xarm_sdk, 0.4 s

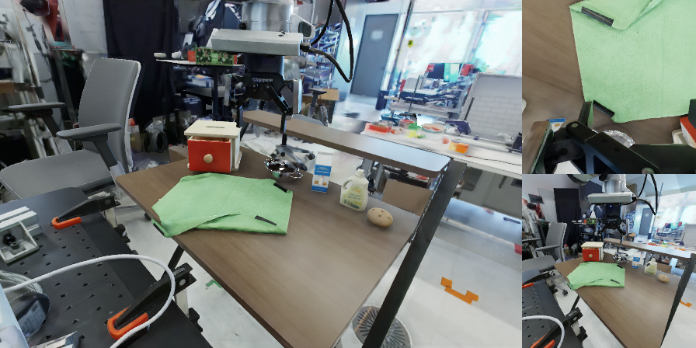R 607 -1 174, 2 1 -100, -50 86 0, 89. Camera 240 -362 312, 66 63 -42, 71 -70 6
arm.set_servo_cartesian([607.3, -0.6, 173.8, -179.9, 1.1, -149.8])
arm.set_gripper_position(850)

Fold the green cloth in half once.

arm.set_servo_cartesian([638.4, -69.7, 57.4, -180.2, -0.1, -144.9])
